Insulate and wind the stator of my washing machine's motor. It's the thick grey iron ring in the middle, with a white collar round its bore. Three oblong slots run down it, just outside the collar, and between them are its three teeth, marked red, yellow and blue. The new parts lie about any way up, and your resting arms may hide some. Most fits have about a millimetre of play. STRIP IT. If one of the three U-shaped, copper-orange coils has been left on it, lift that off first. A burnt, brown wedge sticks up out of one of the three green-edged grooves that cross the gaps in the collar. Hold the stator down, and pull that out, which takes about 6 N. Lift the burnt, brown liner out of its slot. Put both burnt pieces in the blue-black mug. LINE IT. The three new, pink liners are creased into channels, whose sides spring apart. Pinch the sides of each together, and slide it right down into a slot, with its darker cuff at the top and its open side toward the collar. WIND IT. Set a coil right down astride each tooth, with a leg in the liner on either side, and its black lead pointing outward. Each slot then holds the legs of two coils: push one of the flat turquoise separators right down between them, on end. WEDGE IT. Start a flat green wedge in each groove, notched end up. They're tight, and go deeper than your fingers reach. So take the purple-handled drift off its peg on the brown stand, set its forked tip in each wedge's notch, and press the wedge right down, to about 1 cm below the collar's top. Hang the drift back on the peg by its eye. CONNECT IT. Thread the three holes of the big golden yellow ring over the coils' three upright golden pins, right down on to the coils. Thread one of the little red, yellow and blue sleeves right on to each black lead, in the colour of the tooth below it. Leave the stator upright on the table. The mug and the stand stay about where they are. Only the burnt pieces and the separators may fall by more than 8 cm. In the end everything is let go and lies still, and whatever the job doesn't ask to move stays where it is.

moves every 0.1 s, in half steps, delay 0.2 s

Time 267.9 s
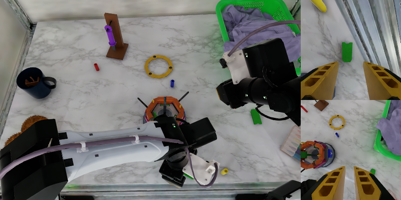C563 R547633327477583551591500542016 L517667276520597484454495411052

L519502504509508496500
L517500504507506496500
L515496505505504495500
L512492506
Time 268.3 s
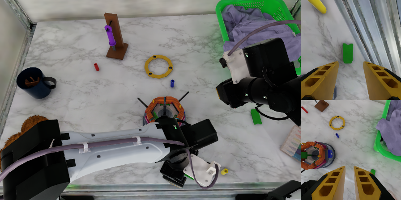C563 R546633328476583551591500542016 L518668276520597485452496412052

L510492506
L507492504
L507492503
L504494501
